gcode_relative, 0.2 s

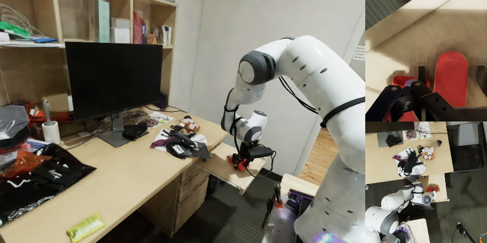R 404 340 -61, 5 6 -100, -82 58 -1, 62. Camera -580 163 603, 78 47 -42, 55 -83 11

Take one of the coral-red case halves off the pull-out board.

G91 G1 X0.0 Y0.0 Z0.0 A0.0 B0.0 C0.0 S61.8
